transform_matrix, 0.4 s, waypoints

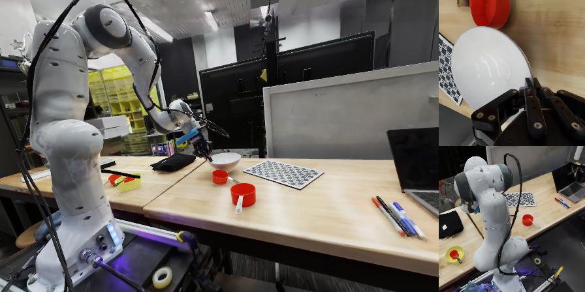R 518 -158 61, 1 -43 -90, 0 90 -43, 6. Camera -273 -560 337, 90 38 -23, 36 -92 -13
matrix: -1.000 -0.004 0.010 0.518 -0.008 0.903 -0.429 -0.158 -0.007 -0.429 -0.903 0.061; gripper: 0.006

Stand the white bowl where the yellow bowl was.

matrix: -1.000 -0.011 0.007 0.517 -0.013 0.903 -0.429 -0.157 -0.002 -0.429 -0.903 0.119; gripper: 0.000
